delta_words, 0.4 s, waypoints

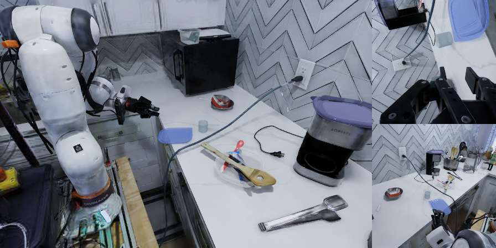R -164 462 793, 95 21 -22, -15 96 25, 35. Camera 544, -2 56 83, 100 4 0

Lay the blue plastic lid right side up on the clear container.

R left 40 down 28 near 40 tipnear 8 ccw 7 tipright 6 close 1
